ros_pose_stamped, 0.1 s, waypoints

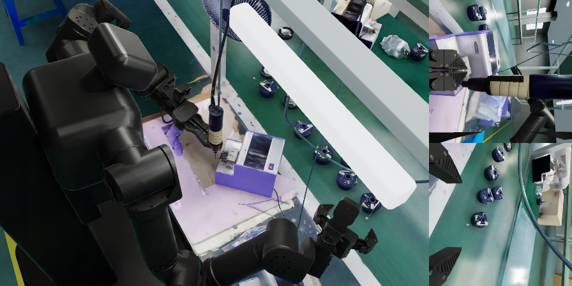R 489 -440 159, 75 32 -57, 40 -92 0, 108. L 304 -29 116, 33 -93 -19, -94 -33 0, 3. Camera -82 -717 1238, 28 51 -82, 88 -48 0
right_pose: {position: {x: 0.4888, y: -0.4399, z: 0.1592}, orientation: {x: -0.868, y: -0.181, z: -0.452, w: 0.092}}
right_gripper: {position: 0.1078}
left_pose: {position: {x: 0.3040, y: -0.0286, z: 0.1164}, orientation: {x: 0.629, y: -0.445, z: 0.521, w: 0.367}}
left_gripper: {position: 0.0031}

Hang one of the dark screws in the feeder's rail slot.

left_pose: {position: {x: 0.3096, y: -0.0381, z: 0.1160}, orientation: {x: 0.637, y: -0.438, z: 0.520, w: 0.362}}
left_gripper: {position: 0.0000}
